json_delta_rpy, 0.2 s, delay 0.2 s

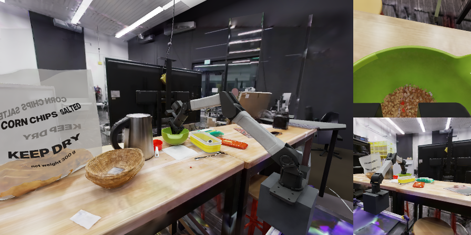R 600 95 45, 62 9 -78, 16 -99 1, 7. Camera -103 616 327, 78 -60 -17, -60 -80 3

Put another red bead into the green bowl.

{"arm": {"position": {"x": 0.4, "y": -0.2, "z": 0.3}, "rotation": {"roll": 0.0, "pitch": -0.3, "yaw": 0.0}, "grip": 0.00}}
